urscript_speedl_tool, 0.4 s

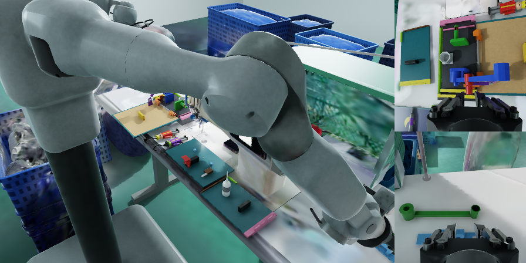R 496 650 446, 68 68 27, 44 -8 -90, 35. L -200 569 1221, 34 94 -4, -77 25 -58, 21. Camera 711, 0 58 82, 100 0 0

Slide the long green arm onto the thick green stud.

speedl(in_tool([0.023, 0.028, 0.031, -0.16, -0.05, 0.24]), a=5) # right
rq_move(158) # right
speedl(in_tool([-0.001, 0.000, -0.006, 0.00, 0.00, 0.00]), a=5) # left
rq_move(195) # left
